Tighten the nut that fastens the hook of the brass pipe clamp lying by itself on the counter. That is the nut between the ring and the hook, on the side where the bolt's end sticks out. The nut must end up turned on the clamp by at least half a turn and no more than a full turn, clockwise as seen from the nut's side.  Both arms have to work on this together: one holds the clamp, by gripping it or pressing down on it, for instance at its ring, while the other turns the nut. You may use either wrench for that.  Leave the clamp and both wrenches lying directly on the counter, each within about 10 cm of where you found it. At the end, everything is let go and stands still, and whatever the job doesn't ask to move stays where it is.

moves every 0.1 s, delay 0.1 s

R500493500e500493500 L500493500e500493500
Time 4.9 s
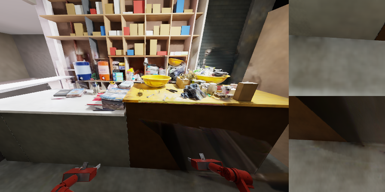C521 R598687379498569572600502501094e604644257 L400693370502564577600496501094e395647242 E500521

R502485499e501486499 L500486499e500486499
R502481499e501482499 L500482499e500482499
R501482500e500482500 L500482500e500482499
R501482500e500482500 L500482499e500482499
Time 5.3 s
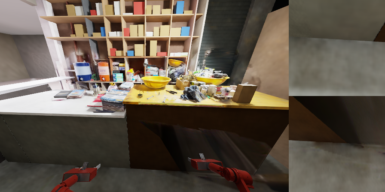C521 R596680375498569572600502500094e601638253 L399686366503564577600496500094e392640239 E500521

R501482500e501482500 L500482499e500482499
R501482500e501482500 L500482500e500482500
R501481499e501482499 L499483499e500482500
R501482499e500482499 L499482499e500482499
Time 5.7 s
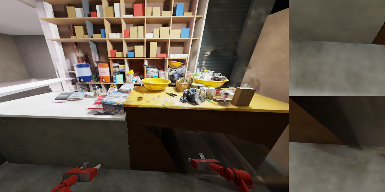C520 R601680378498569572600502500094e607638255 L404686369503564577600496500094e397640242 E500521

R501482500e500482500 L500482500e500482500
R501482500e501482500 L500482500e500482500
R501482500e501482500 L500482499e500482499
R501481499e500482500 L500482499e500482499
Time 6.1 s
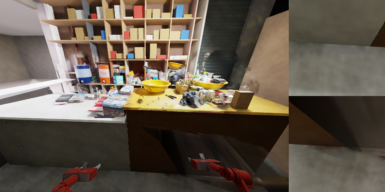C521 R601679380499569572600502500094e606637257 L404686372503564577600496499094e397640245 E500521

R501481499e500482499 L500482499e500482500
R501482500e501482500 L500482500e500482500
R501482500e501482500 L499483500e500482500
R501482500e500482499 L499482499e500482499
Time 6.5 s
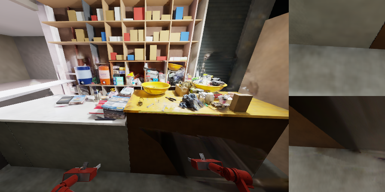C520 R605679378499569572600502500094e609637255 L408685370503564577600496499094e400639243 E500521

R501482499e500482499 L500482499e500482499
R501482499e501482499 L500483499e500482500
R501482500e501482500 L500483500e500482500
R501484500e501484500 L500484500e500484500
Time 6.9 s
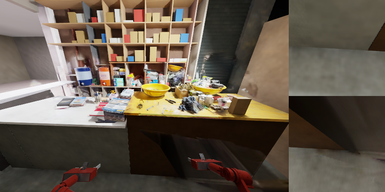C521 R605679379498569572600502500094e610637257 L407685371503564577600496500094e400640244 E500521

R501490499e500491499 L500491499e500491499
R501496499e500497499 L500497499e500497499
Re501500500 Le500500499
Re501500500 Le500500500
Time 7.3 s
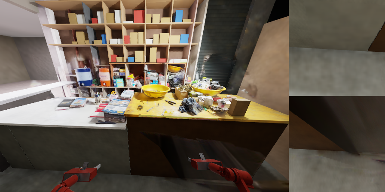C520 R600679380498569572600502500094e605637258 L403686371503564577600496500094e396640245 E500521

Re500500500 Le500500500
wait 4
R492495504500499501500 L506495505500498495500
R484490507501498501500 L512490511500497490500
R478484510501498501500 L518485515500496486500
R475482511501497502500 L521482516500495484500
R471478513502497502500 L526478518499495482500
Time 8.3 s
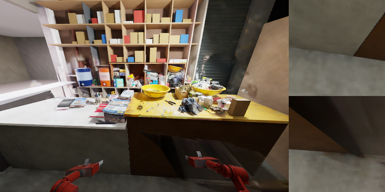C520 R594675382495569572600504503094e603637261 L408681376509563577598481505094e398639249 E500521

R469477513502497502500 L528475519499495481500
R465473513502496502500 L531471520498495480500
R464471513502496502500 L534469520497496478500
R463468512502496502500 L538463520497496477500
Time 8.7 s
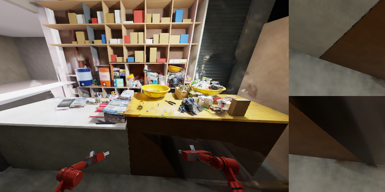C520 R580665388490567574599506508094e597635267 L421671384521561577588453513094e403638258 E500521

R462466511502495501500 L539460518496497477500
R461463510503495501500 L541456517494498477500e505489532
R460461509503495501500 L541454515493498477500e503487533
R461460507503495501500 L542451513493499478500
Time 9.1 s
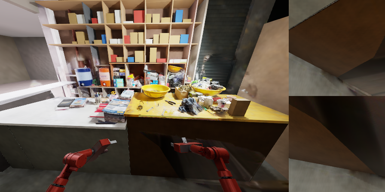C520 R564651392483564575599508515094e590632275 L437654391538557573565428522094e409634271 E500521

R461459506503496501500 L543449511492500478500
R462459503503496500500 L542447507491501479500e505481534
R462458501504495500500 L541447505490502480500e499479534
R464459500504495500500 L538448502489503482500
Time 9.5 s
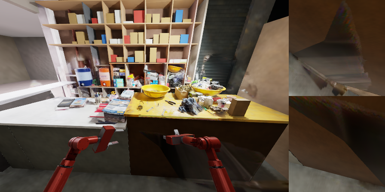C520 R548634394478560577597508522094e582627283 L456633394555551566539414533094e413627285 E500521

R466459498503496500500 L538447499489503483500
R468460496503496500500e492484519 L536448496489504485500e501474530
R469461495504496499500e496484519 L533449494488504487500e494473530
R474463494504497498500 L528453492488504489500
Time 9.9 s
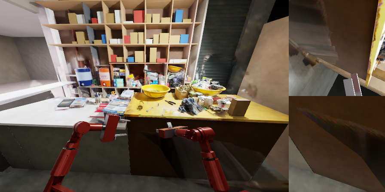C520 R534617393473557578596506528094e576620290 L471612393570546554519414548094e415617297 E500521

R474465493504497499500 L527455489489505490500
R476468492503497500500 L524459488490505492500e496474521
R478470492503497499500e497485514 L522462488490504493500e491475520
R481473492503498499500e500485515 L517467488491503495500
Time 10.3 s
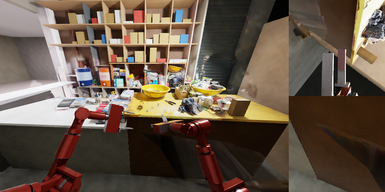C520 R523603390470553579594503533094e572615295 L482594388579544542511422561094e415606307 E500521

R485476492503498499500 L515470487492504496500
R487480493502498499500 L513475488492503497500e493480513
R488482494502499499500 L510478490493502497500e488482511
R494490496 L504488495497502499500
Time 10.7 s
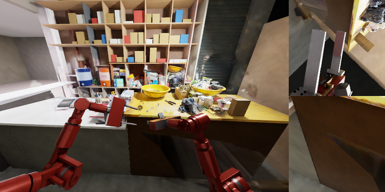C520 R517594387469551580594501535094e570610299 L488583383584544532510430570094e413597313 E500521

R498497499e504498503 L501496499
Re505498503
hold
hold
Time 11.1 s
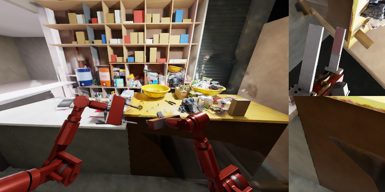C520 R516592386469550581593500536094e570608300 L489581382584544531510431572094e412595314 E500521

hold
B505499501
B510499503
B515498504
B518498505
B519497505
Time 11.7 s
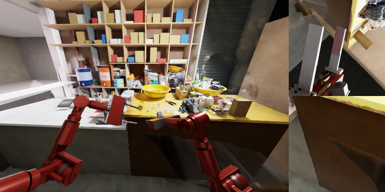C521 R521598386469550581593500536094e575614300 L494587382584544531510431572094e417601313 E500521

B519497505
B518497505
B518497506
B518497506
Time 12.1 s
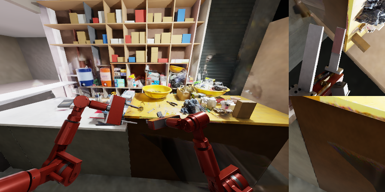C520 R515595385469550581593500536094e570611299 L489584381584544531510431572094e412598312 E500521

B518497506
B519497505
B519497505
B519497505
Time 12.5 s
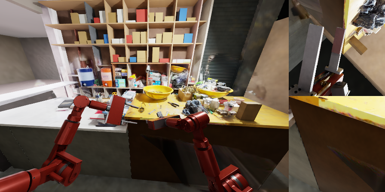C521 R517595384469550581593500536094e571612298 L490584380584544531510431572094e413598311 E500521

B519497506
B518497506
B518497506
B518497506
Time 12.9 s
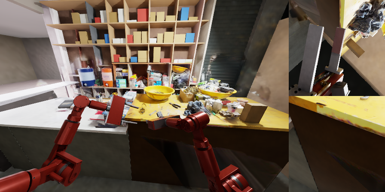C521 R515594383469550581594500535094e569610297 L488583380584544530510431572094e411597311 E500521

B518497505
B519497505
B519497505
B519497506
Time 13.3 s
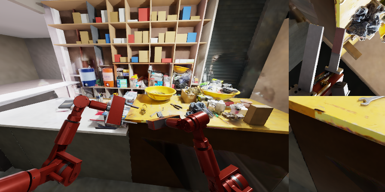C521 R516595384469550581593500536094e571611298 L489584380584544531510431572094e412598311 E500521

B518497506
B518497506
B518497506
B518497505
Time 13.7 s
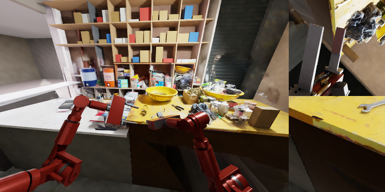C521 R515595387469550581594500535094e569611301 L488584384584544531510431572094e411598315 E500521

B519497505
B519497505
B519497505
B519497506
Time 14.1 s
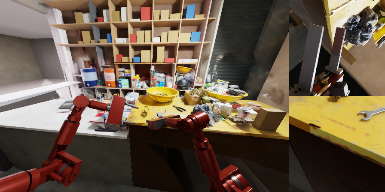C521 R515595385469550581593500536094e570611300 L489584381584544531510431572094e412598313 E500521

B518497506
B518498506
B518498506
B518497505
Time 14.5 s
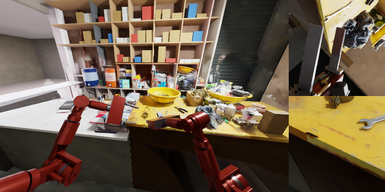C520 R515593385470550581594500535094e569609298 L488582381585544530511431572094e411596313 E500521

B519497505
B519497505
B519497506
B518497506
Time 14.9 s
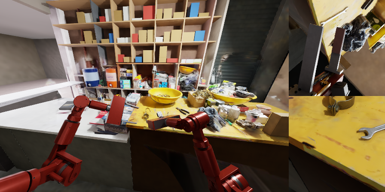C522 R516596384469550581593500536094e571612298 L489585380584544531510431572094e412599311 E500521

B518497506
B518497506
B518497505
B518497505
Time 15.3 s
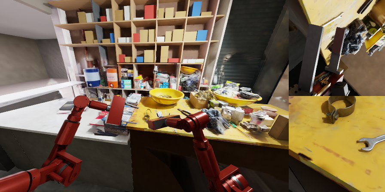C519 R519592384468550581593500537094e574608298 L492581379584544532509431572094e416595310 E500521

B518497505
B519497505
B519497506
B519497506
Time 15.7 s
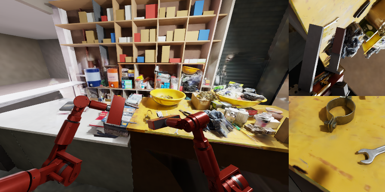C521 R516598386469550581593500536094e571615300 L489587382584544531510431572094e412601313 E500521

B519497506
B518497506
B518497505
B518497505
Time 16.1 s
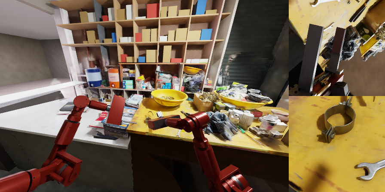C521 R515596385469550581593500536094e569613299 L488585380584544531510431572094e411599312 E500521

B518497505
B518497506
B518497506
B519497506
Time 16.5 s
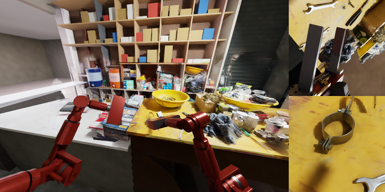C520 R518592387469550581593500535094e572608301 L491581383584544531510431572094e414595315 E500521

B519497506
B519497505
B519497505
B518497505
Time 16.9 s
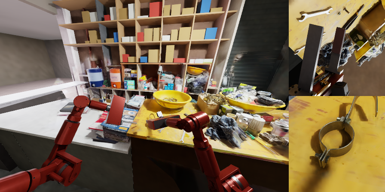C521 R518594385470550581594500535094e571611299 L491583382584544530510431572094e413597313 E500521

B513498504
B508499503
hold
hold
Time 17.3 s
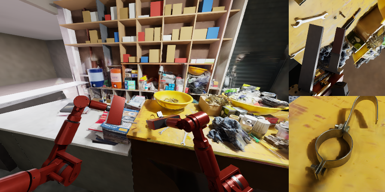C521 R513596385469550581593500536094e568612299 L486585381584544531510431572094e410599312 E500521

hold
hold
R497510507496499499481
R494521514493497497481
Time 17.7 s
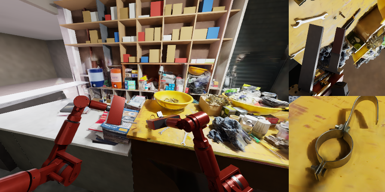C521 R513598386469553579593500536083e568611300 L486585381584544531510431572094e410599312 E500521

R492524516492497496492
R492523516492498497500
R495512509495498498500
R499502502
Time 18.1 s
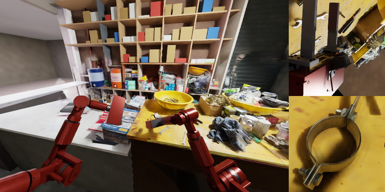C521 R510607392469561573592500539076e567608302 L486585381584544531510431572094e410599312 E500521

hold
hold
hold
R498505504
R496511507
